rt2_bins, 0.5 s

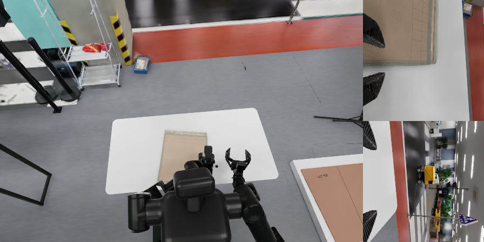R 410 -345 173, 97 -23 -10, -23 -97 2, 94. L 419 -143 68, 70 -10 -70, -13 -99 1, 45. Camera -138 39 1428, 53 -2 -85, -7 -100 -2

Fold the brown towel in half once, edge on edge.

0 128 128 128 128 128 128 0 128 125 112 128 128 128 135
